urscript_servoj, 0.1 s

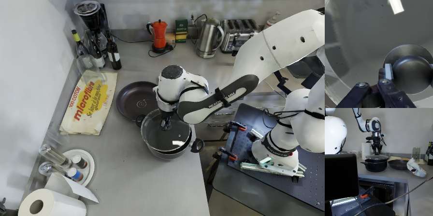R joints 17 5 1 -132 -1 141 9, 505 169 184, 4 2 -100, -16 99 1, 46. Camera 319 554 921, 27 -51 -82, -89 -47 0
servoj([0.3052, 0.0887, 0.0122, -2.3114, -0.0167, 2.4605, 0.1644])
rq_move(122)

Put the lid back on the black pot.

servoj([0.3140, 0.0410, 0.0122, -2.3649, -0.0467, 2.4855, 0.2233])
rq_move(236)
